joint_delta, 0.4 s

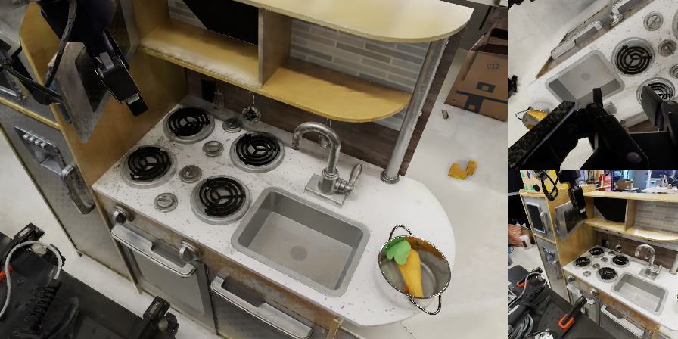R joints 105 24 -100 -137 15 139 27, 519 17 456, 14 -20 -97, 53 84 -10, 43. Camera 220 -361 832, 56 34 -76, 52 -85 0

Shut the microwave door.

R605590445513564431597501
